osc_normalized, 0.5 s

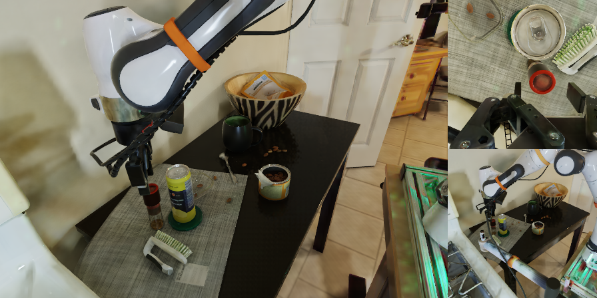R 651 225 144, -1 0 -100, -51 86 0, 64. Camera 281 588 537, 37 -75 -54, -91 -41 -4

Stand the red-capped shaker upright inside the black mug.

[-0.019, 0.000, -0.063, 0.000, 0.000, 0.000, -0.44]
